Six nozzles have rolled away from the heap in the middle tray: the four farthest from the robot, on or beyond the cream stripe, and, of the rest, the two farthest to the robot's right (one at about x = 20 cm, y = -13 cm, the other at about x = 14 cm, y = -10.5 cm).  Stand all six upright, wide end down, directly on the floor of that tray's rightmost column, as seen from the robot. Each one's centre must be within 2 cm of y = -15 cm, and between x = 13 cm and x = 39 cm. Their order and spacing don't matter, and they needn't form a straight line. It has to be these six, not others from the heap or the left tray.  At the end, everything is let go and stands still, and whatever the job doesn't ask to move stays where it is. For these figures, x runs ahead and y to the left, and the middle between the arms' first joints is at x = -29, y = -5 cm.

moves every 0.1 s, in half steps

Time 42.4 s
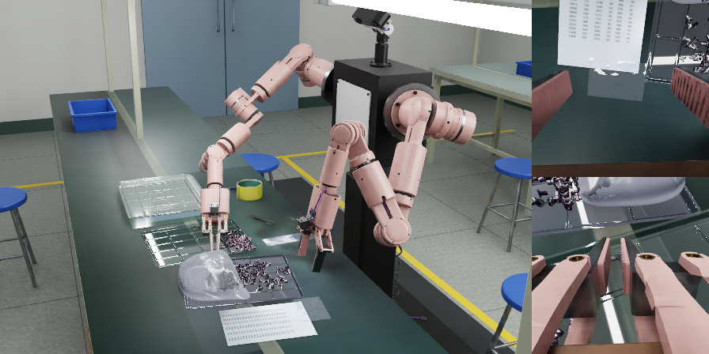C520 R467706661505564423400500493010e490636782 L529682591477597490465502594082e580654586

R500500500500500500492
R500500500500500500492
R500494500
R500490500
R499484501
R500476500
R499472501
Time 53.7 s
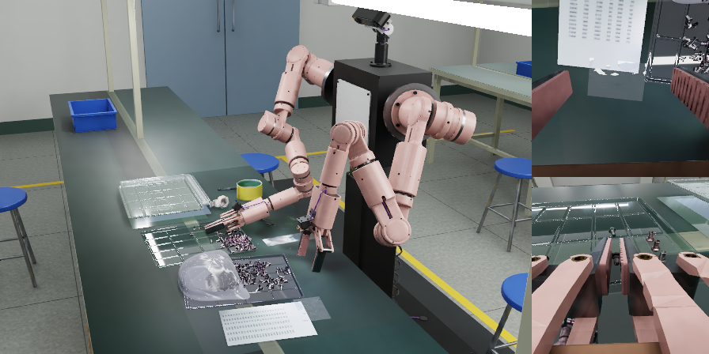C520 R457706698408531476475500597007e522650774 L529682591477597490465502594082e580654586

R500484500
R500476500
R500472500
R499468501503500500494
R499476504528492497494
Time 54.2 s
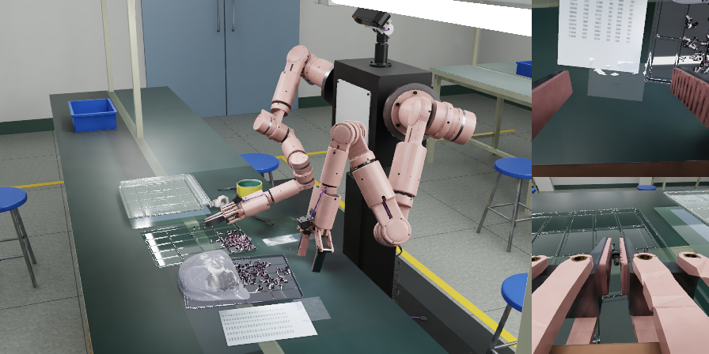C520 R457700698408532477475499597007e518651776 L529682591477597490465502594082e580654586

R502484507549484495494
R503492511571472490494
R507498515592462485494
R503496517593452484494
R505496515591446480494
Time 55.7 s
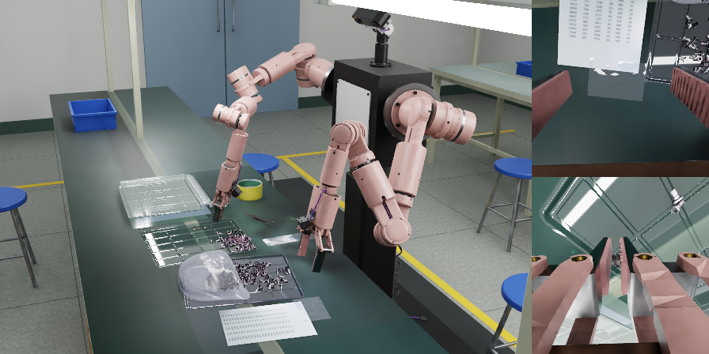C520 R464704712474596505471497404007e490617772 L529682591477597490465502594082e580654586

R502522504507484493494
R501516501
R501506499
hold
hold
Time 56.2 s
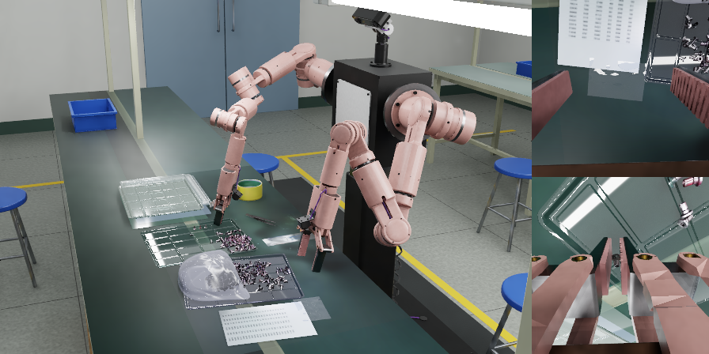C520 R465706712476597506475499403007e491618771 L529682591477597490465502594082e580654586

hold
R500502500
R500504500
R500506500
R500506500
hold
R500502500
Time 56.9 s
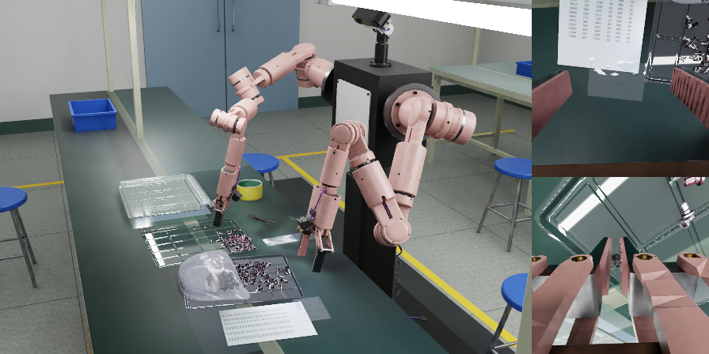C520 R465707712476597506475499403007e491618771 L529682591477597490465502594082e580654586

R500504500
R501504501
R500504500
R499504499
R500500500
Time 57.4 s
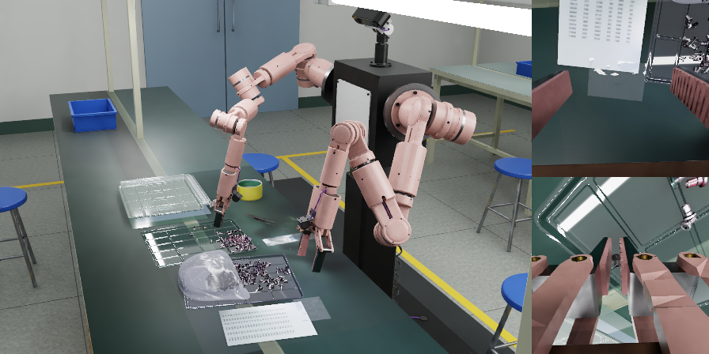C520 R465708712476597506475500403007e492618771 L529682591477597490465502594082e580654586

R500500500
R500500500
R501498501
R500498503
hold
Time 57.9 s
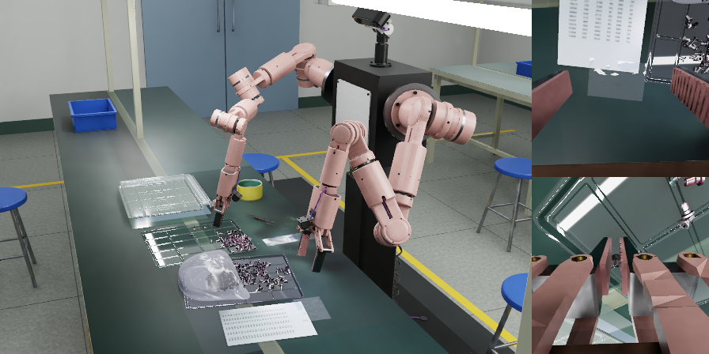C520 R465708712476597505475499403007e491619771 L529682591477597490465502594082e580654586

hold
hold
R500500500500500500514
R500498500500500500512
R500498500500500500509
hold
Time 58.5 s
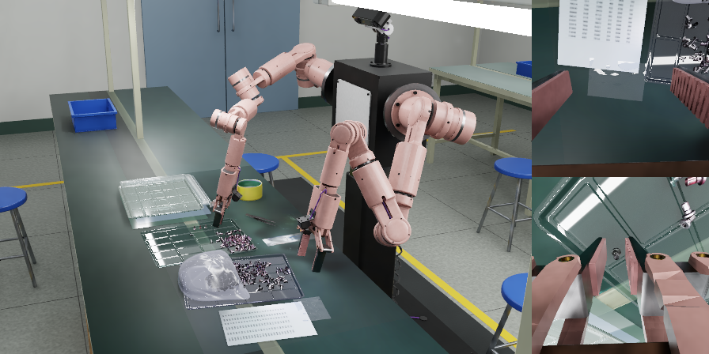C520 R465708712476597505475499403017e491618771 L529682591477597490465502594082e580654586

hold
hold
R500494500
R500490500
R499484499
R499476499
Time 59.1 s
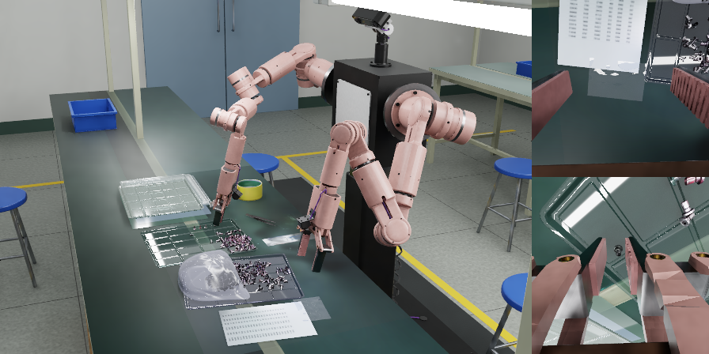C520 R465705712476597506475500403017e490618772 L529682591477597490465502594082e580654586

R499472499
R499470499499502501500
R493476493487522510500
R487486488476538516500
R481492482461554524500
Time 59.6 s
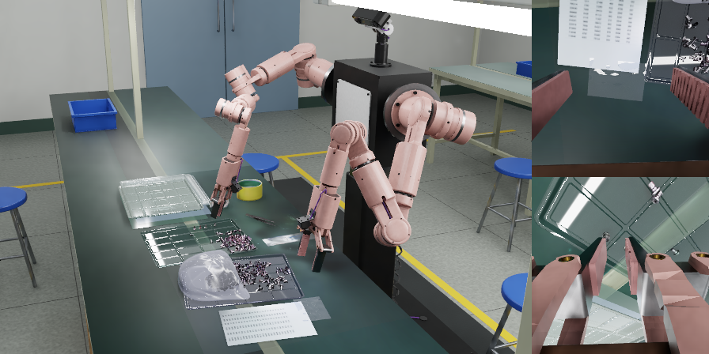C520 R463699710468595498454483413017e487619775 L529682591477597490465502594082e580654586

R474498478448572528500
R474502478440572523500
R475502477434570520500
R477500478430566516500
R478500476425562512500
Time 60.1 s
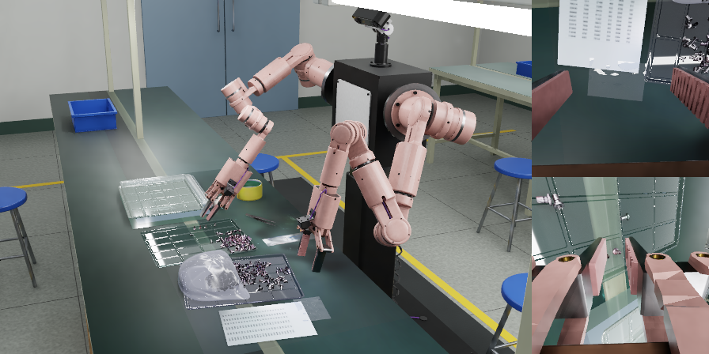C520 R456698703443579477424439479017e485631784 L529682591477597490465502594082e580654586

R477502478422558506500
R480504478418554502500
R475502479415548499500
R478506479414542495500
R480510481414534492500
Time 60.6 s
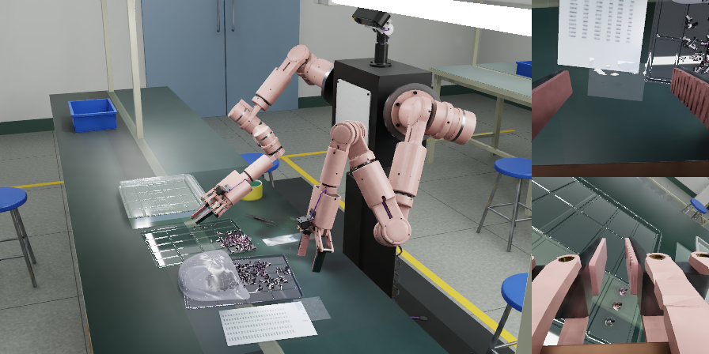C520 R448697696425550457436459564017e493650795 L529682591477597490465502594082e580654586

R483516481415530491500
R487518488442518491500
R494522494466508495500
R497518500483506498500
R501514501
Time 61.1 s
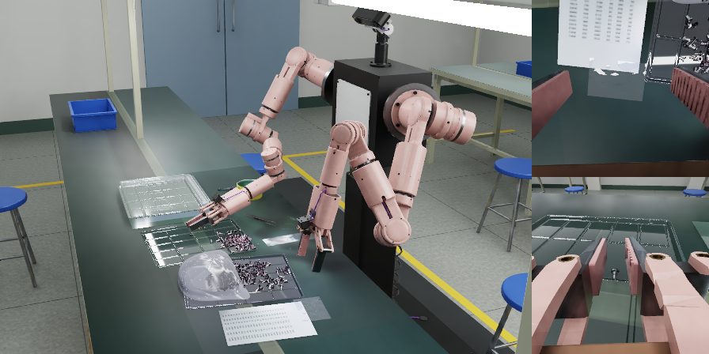C520 R445701694420531449447501585017e504660799 L529682591477597490465502594082e580654586

R500508500
R500510500
R500506500
hold
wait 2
R501502499
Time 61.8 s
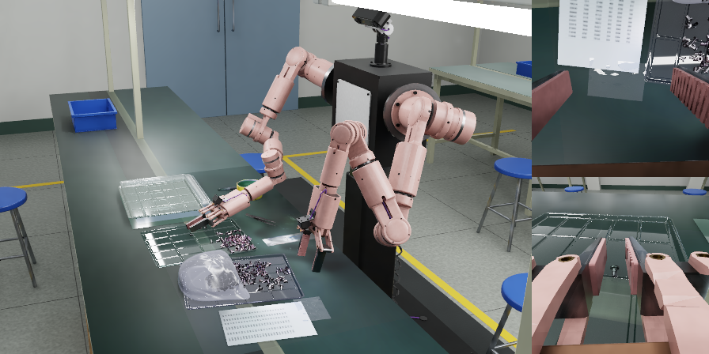C520 R445702693419531449447501585017e505660799 L529682591477597490465502594082e580654586

R501502499
R501504499
R501506499
R503504500
R501504499
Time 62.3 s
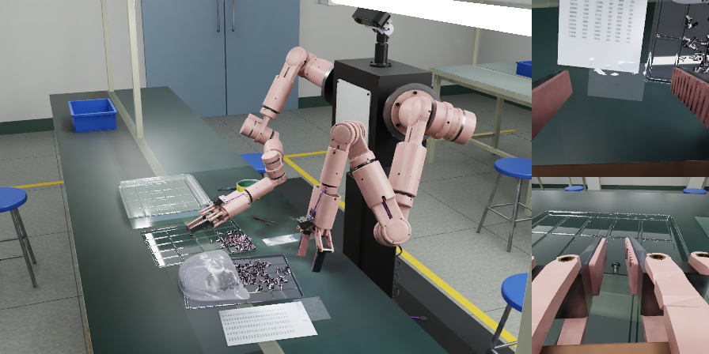C520 R445703693419531449447501585017e505661798 L529682591477597490465502594082e580654586

R501506499
R500506500
R500504500
R500504500
R501506499
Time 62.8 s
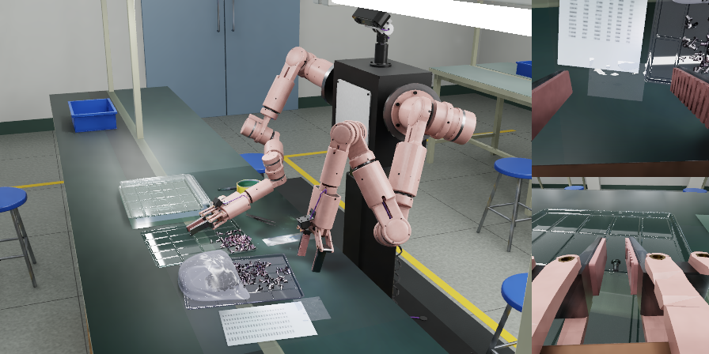C520 R445704693419531449447501585017e506661798 L529682591477597490465502594082e580654586

R501504499
R500504500
R500504500
R501504501
R500504500
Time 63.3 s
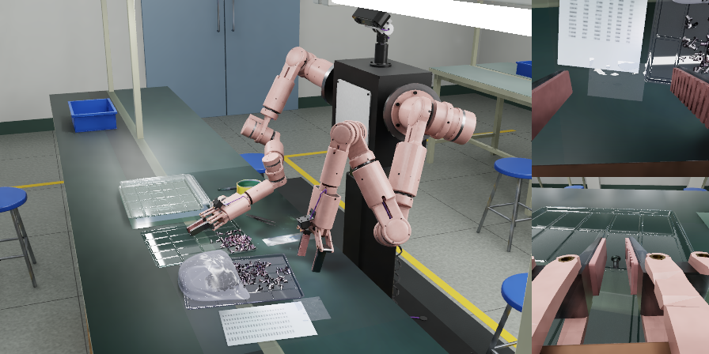C520 R445705693419531449447501585017e506661798 L529682591477597490465502594082e580654586

R500504500
R500504500
R500506500
R500506500
R501504499
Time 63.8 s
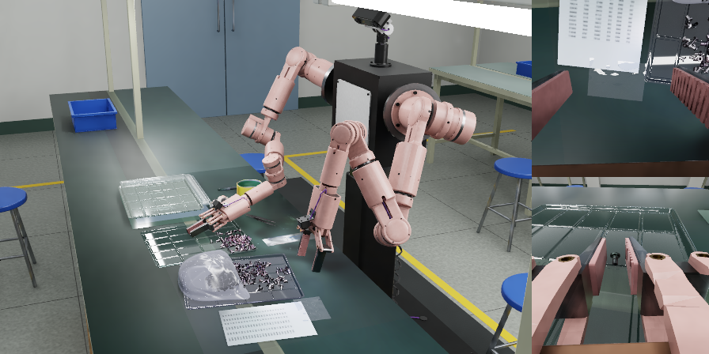C520 R445706693419531449447501585017e507661797 L529682591477597490465502594082e580654586

R501504499
R500504500
R500504500
R500504500
R500500500
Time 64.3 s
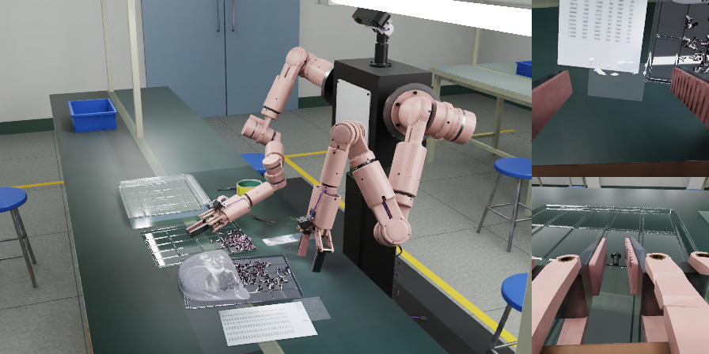C520 R445706693419530449447500585017e507661797 L529682591477597490465502594082e580654586

hold
hold
hold
R500500500500500500483
R500500500500500500483
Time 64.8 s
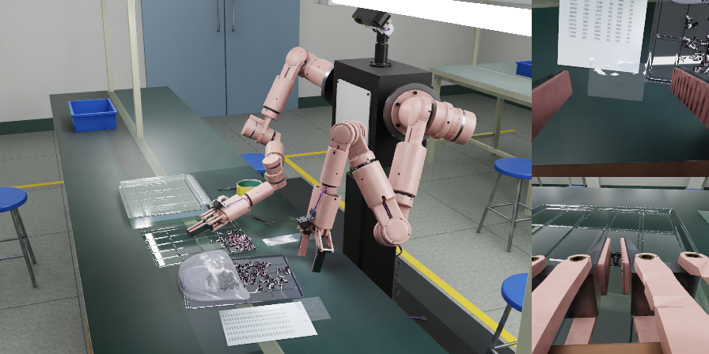C520 R445706693419530449447500585008e507661797 L529682591477597490465502594082e580654586

R500500500500500500492
R500500500500500500494
R500500500500500500494
R500500500500500500494
R500496500
R500490500
R499482501
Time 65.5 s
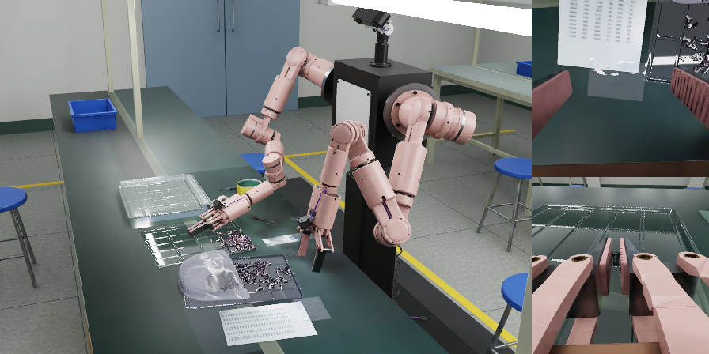C520 R445706693420531449447501585007e507661797 L529682591477597490465502594082e580654586

R499476499
R500470500
R500466500503500500494
R506474506526494505494
R513482512547488509494
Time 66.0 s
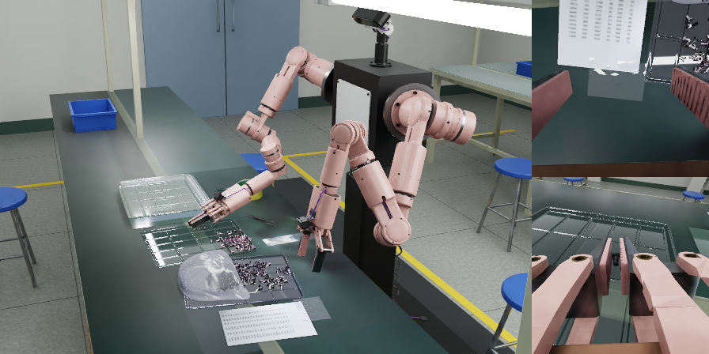C520 R446699694420536452444487582007e501657797 L529682591477597490465502594082e580654586

R520490519570480511494
R526496522588472515494
R527494521589462511494
R529496522589458505494
R525494523588454504494
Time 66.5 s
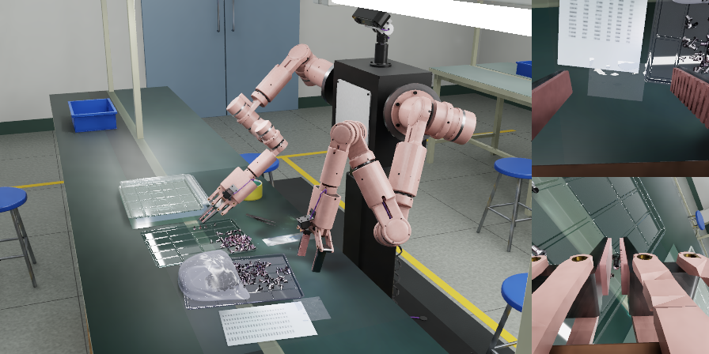C520 R453699701428561467430435531007e491644789 L529682591477597490465502594082e580654586

R530498523586450499494
R527494523582444495494
R526494522578440491494
R526496525576436484494
R527500526573436481494
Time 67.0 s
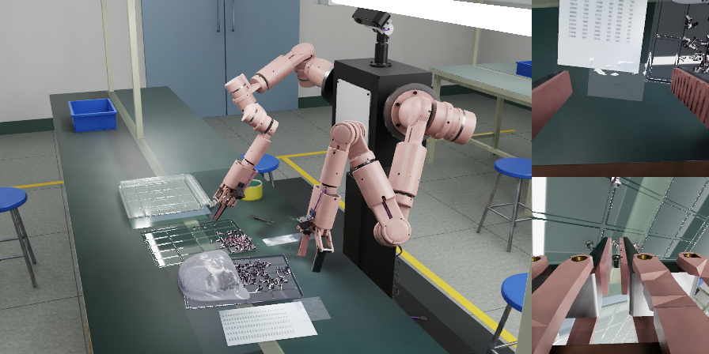C520 R463700709448585493440458432007e488626777 L529682591477597490465502594082e580654586

R529508522562434479494
R529516519557434475494
R517520517541454481494
R514522508521472487494
R506518506511488494494
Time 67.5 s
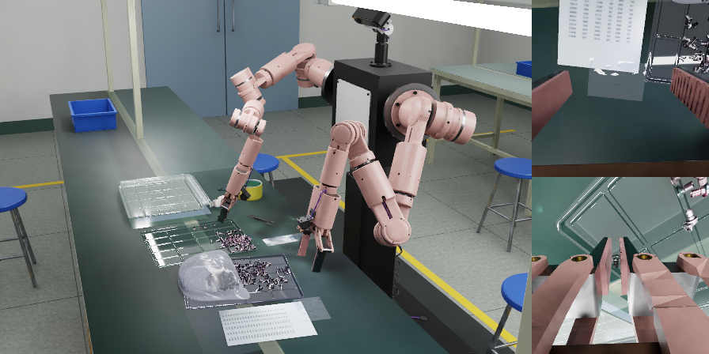C520 R468705714463593509474499403007e493619770 L529682591477597490465502594082e580654586

R501514501
R503508500
hold
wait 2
R500502500
R500504500
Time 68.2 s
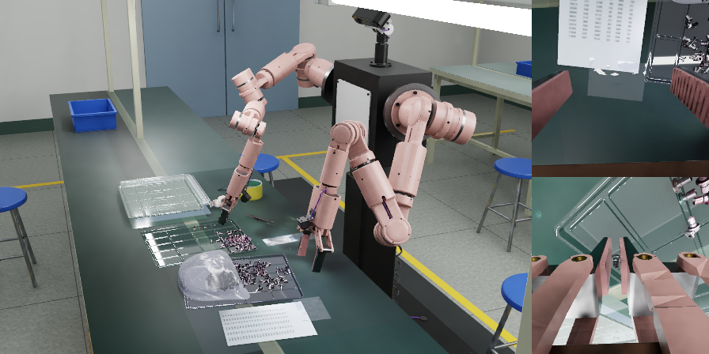C520 R468706714463593509475500403008e494620769 L529682591477597490465502594082e580654586

R500504500
R500504500
R500504500
R500504500
R500504500
